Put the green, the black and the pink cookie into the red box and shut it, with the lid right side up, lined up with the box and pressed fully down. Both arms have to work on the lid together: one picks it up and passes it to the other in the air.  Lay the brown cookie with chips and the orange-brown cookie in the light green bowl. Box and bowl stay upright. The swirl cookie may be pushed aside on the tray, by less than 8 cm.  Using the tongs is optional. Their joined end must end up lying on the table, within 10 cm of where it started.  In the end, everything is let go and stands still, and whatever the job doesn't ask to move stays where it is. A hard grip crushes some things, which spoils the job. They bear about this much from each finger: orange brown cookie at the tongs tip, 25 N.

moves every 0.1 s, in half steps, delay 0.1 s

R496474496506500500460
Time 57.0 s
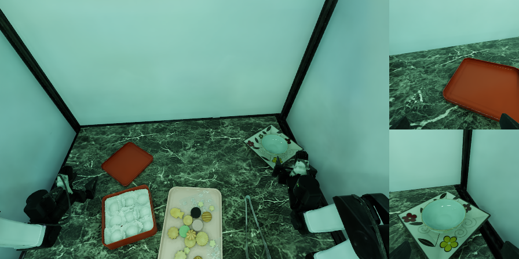C548 R590671360516521596599498484095 L383675349518521596598499482095

R493450489514498501460
R482424477518496503467
R473410466520494504491
R461444457502494502495
R459488457486494503500
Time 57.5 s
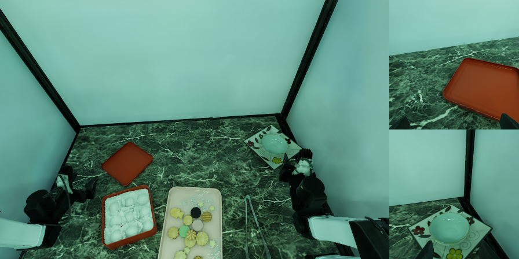C548 R587658358513509599599501487048 L383675349518521596598499482095

R455548456462496499500
R453584456446496496500
R469582465450498496500
R472580468450500494500
R472574472452502492500
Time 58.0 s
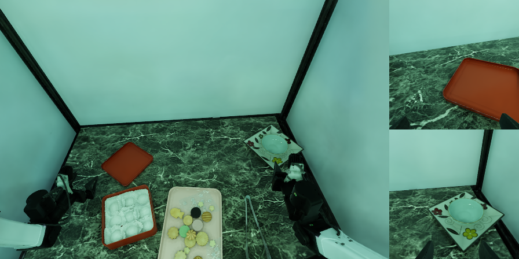C548 R576662349506526597600499495048 L383675349518521596598499482095

R476554478462502495500
R466546469462500493500
R467546459459502491500
R473532466466502493500
R465522457468500494500
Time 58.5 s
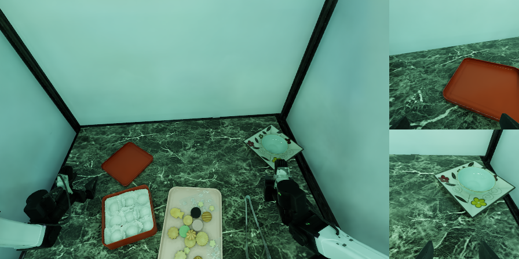C548 R568672343503549587600492501048 L383675349518521596598499482095

R466518447466502493500
R460510445468502494500
R452506440466500495500
R461514437462504493500
R465516439465504491500
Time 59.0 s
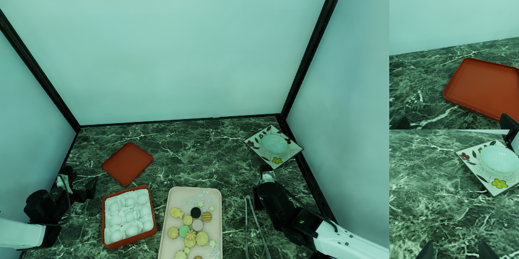C548 R557674334498564576599491510048 L383675349518521596598499482095

R463514435465502489500
R463512435465502489500
R465510439467502491500
R461508439465502491500
R457512435462500493500
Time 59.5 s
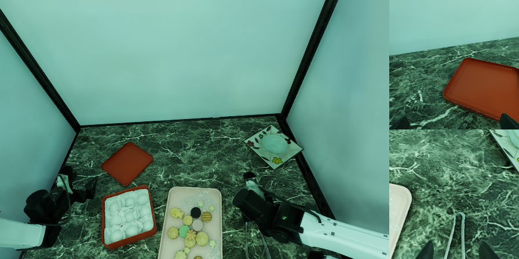C548 R546676323498578562598489517048 L383675349518521596598499482095

R457510435464500493500
R453510430462498493500
R453510428462498493500
R453508432462498493500
R451508432462496493500
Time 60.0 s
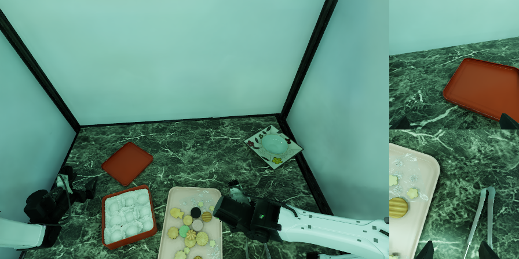C548 R534677312498590543596491525048 L383675349518521596598499482095

R451508430461496491500
R453508432463494491500
R451510428461494491500
R452510426461494491500
R455508428463494491500
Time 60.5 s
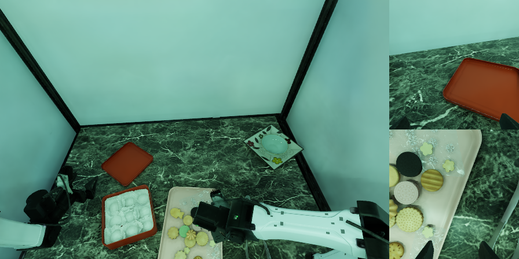C548 R521679301497597523595495532048 L383675349518521596598499482095

R453514428465494491500
R455520428467496491500
R455522430469496492500
R461524437475498492500
R468522447481498492500
